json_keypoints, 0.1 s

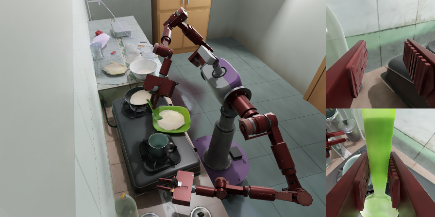R 501 145 459, 48 54 -69, 71 -70 -5, 16. L 537 456 212, 89 -46 -6, -46 -89 -4, 34. Camera 676 1029 1237, -19 -72 -66, -97 26 0
{"right": {"points": [442.9, 80.8, 542.1, 488.0, 157.8, 460.0, 513.3, 132.9, 458.1]}, "left": {"points": [430.7, 511.1, 219.8, 524.6, 432.2, 211.0, 549.4, 479.7, 213.3]}}

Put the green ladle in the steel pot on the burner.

{"right": {"points": [453.4, 130.2, 531.6, 494.0, 211.9, 453.1, 510.5, 200.6, 452.3]}, "left": {"points": [430.8, 511.1, 219.8, 524.6, 432.0, 211.0, 549.6, 479.9, 213.4]}}
